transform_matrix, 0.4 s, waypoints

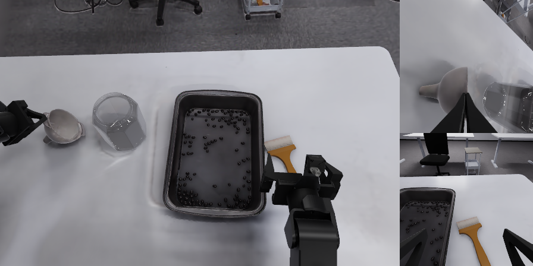R 445 -227 164, 94 1 -34, 1 -100 1, 99. L 545 385 114, 63 -23 -75, 34 -79 52, 1. Camera 212 -64 720, 46 6 -89, 7 -100 -3
right matrix: 0.340 0.012 0.941 0.445 0.009 -1.000 0.009 -0.227 0.941 0.005 -0.340 0.164; gripper: 0.099
left matrix: 0.703 0.335 0.627 0.545 0.576 -0.785 -0.227 0.385 0.416 0.521 -0.746 0.114; gripper: 0.001

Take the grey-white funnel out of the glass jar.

right gripper: 0.043
left matrix: 0.704 0.335 0.626 0.545 0.575 -0.786 -0.226 0.384 0.417 0.519 -0.746 0.114; gripper: 0.040
